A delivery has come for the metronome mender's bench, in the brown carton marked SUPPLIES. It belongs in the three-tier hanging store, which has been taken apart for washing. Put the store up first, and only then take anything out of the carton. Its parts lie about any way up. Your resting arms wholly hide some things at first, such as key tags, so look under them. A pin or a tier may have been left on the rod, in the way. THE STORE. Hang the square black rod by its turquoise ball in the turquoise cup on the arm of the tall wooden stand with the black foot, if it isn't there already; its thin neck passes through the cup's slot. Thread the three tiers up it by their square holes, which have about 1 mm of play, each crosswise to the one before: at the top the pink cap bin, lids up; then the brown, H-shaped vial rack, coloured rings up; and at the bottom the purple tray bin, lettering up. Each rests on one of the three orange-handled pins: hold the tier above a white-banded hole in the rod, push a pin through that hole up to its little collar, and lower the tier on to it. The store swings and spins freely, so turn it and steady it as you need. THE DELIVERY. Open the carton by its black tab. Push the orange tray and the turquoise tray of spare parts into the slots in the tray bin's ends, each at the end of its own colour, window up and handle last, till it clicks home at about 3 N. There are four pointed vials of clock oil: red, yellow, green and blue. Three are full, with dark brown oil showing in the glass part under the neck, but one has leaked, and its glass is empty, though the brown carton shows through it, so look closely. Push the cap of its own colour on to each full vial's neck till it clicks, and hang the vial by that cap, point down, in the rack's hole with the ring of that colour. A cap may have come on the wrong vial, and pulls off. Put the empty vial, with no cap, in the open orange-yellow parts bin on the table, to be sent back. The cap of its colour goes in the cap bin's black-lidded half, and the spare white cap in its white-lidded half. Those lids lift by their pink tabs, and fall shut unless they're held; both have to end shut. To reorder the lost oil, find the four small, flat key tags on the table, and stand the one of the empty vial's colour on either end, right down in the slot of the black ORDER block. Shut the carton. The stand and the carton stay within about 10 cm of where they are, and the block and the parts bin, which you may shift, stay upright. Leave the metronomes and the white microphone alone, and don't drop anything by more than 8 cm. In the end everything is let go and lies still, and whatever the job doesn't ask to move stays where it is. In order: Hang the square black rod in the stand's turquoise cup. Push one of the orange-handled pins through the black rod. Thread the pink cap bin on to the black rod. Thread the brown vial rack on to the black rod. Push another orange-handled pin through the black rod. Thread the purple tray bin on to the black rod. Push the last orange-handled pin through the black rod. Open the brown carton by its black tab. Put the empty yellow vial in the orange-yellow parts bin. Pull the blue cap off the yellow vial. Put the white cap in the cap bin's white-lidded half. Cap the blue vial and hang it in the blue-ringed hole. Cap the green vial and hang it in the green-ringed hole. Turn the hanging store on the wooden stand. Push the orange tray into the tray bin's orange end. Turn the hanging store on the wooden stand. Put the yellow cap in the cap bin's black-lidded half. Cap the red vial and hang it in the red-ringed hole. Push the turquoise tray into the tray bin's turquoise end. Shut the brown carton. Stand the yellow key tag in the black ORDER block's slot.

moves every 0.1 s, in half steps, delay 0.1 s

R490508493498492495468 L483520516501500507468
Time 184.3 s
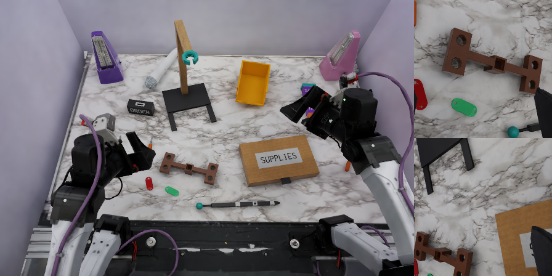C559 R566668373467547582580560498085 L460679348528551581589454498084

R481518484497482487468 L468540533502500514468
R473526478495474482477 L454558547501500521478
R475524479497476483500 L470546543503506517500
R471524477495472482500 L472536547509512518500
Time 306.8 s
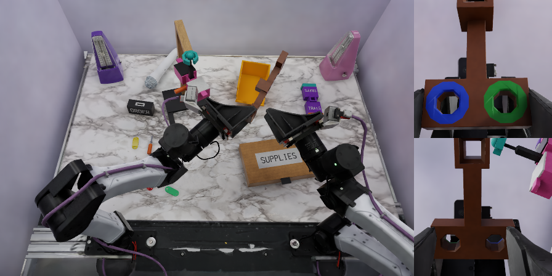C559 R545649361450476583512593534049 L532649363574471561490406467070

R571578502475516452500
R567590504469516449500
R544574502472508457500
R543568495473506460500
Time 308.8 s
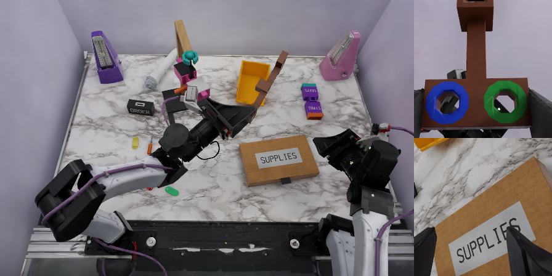C559 R591688361490538592578561483049 L532649363574471561490406467070

R567558495479514465500
R575568493477516462500
R580572493476518459500
R567552495482514464500
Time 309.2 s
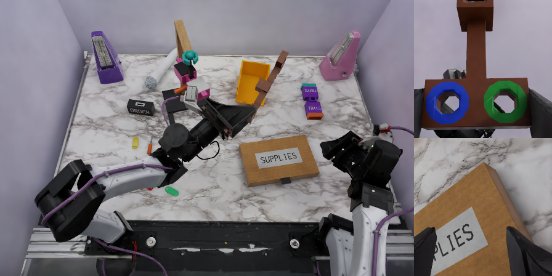C559 R600695361502546589584547474049 L532649363574471561490406466070

R572546498482514460500
R580546500483516458500
R572538500486514462500
R572540495485516463500
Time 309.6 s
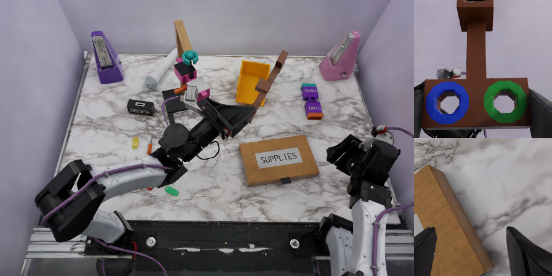C559 R608704361514553584588532465049 L532649363574471561490406466070

R569532496487514464500
R566528497488514465500
R559522498490512471500
R553514502492510471500
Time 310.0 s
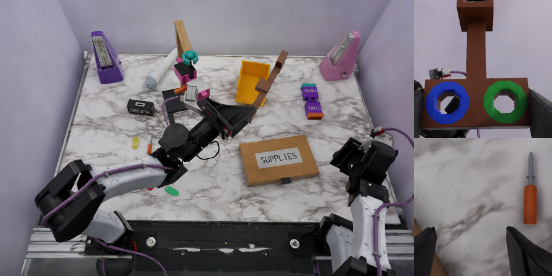C559 R616710360526555579589518459049 L532649363574471561490406466070

R547508503495510475500
R545504504496510476500
R540502504495510479500
R537504503495510482500
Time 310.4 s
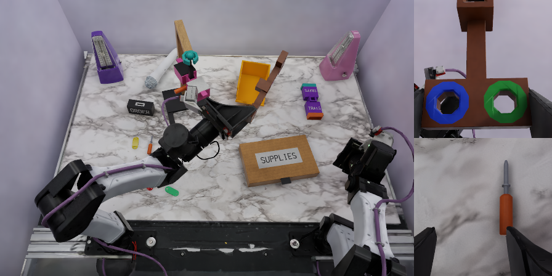C559 R620712361533555577589509456049 L532649363574471561490406466070

R535504502495508482500
R535502502495508482500
R531502500495508484500
R525502499496508487500
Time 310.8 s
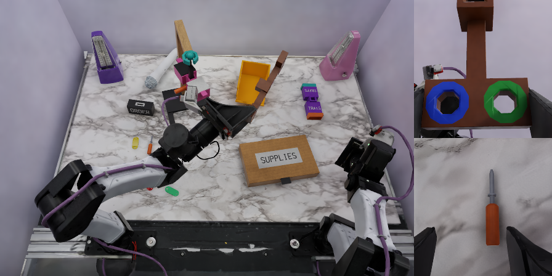C559 R623713362537554575588504453049 L532649363574471561490406466070

R520500496496506489500
R515500496497504492500
R513502496496504494500
R512502495496504494500
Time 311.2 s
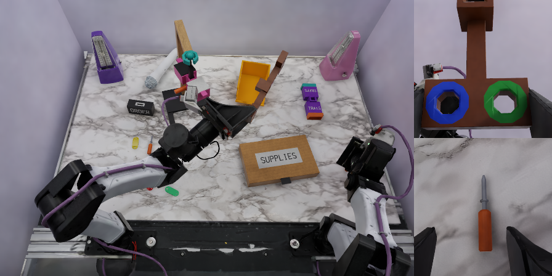C559 R625713362540553575588502452049 L532649363574471561490406466070

R509502496496504496500
R506502496
R504502497
hold
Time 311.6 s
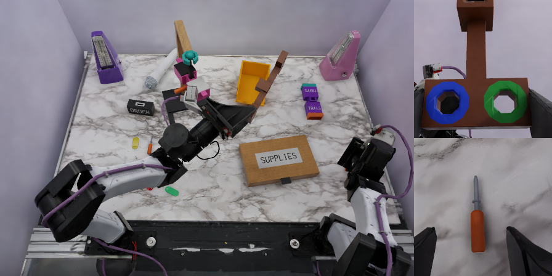C559 R626713362542553573587499451049 L532649363574471561490406466070

hold
hold
R496520503502494501494
R495540506503490504494
R495542506503490504495
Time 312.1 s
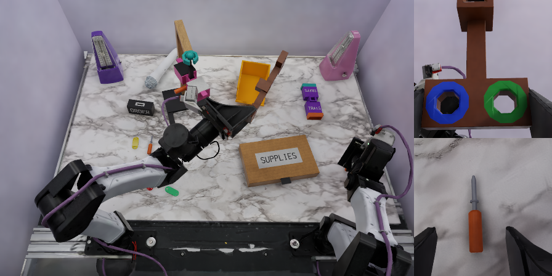C559 R627714361543553573587498451047 L532649363574471561490406466070

R494540508503490504500
R495522515509490500500
R496518516510492498500
R496514512509494500500
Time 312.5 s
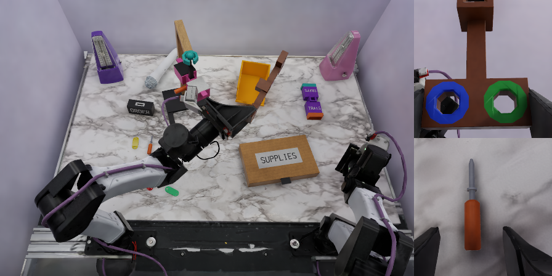C559 R626723361540556572588498452044 L532649363574471561490406466070

R499508511507496499500
R501504512508496497500
R502510510507498499500
R502514505
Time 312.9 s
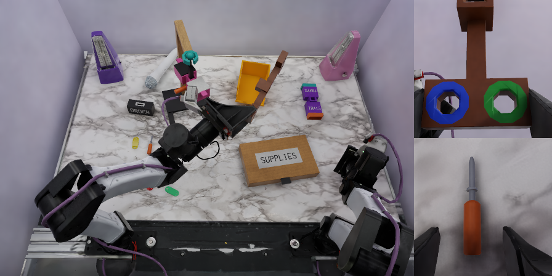C559 R627725361540555573588498453044 L532649363574471561490406466070

R502514505504500500500
R504510506505500498500
R501504507505498498500
R499500506505498498500
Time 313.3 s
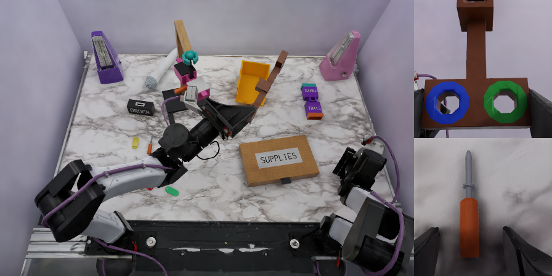C559 R627728361541555573588498453044 L532649363574471561490406466070

hold
hold
hold
hold
